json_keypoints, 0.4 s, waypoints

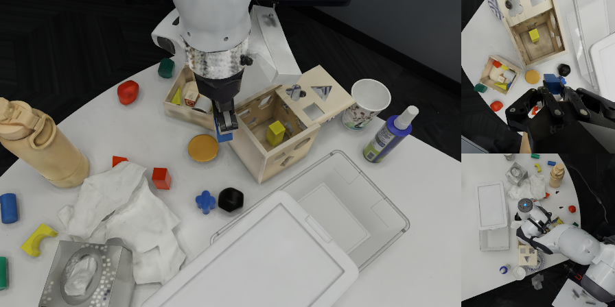R 605 -30 208, 0 3 -100, 97 23 0, 30. Camera 919 -13 704, -45 0 -89, -2 100 0
{"arm": {"points": [605.2, -33.5, 328.0, 580.7, -35.9, 208.0, 628.9, -24.3, 208.1]}}

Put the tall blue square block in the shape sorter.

{"arm": {"points": [548.3, 54.5, 343.1, 539.3, 49.1, 223.2, 556.0, 60.1, 223.1]}}
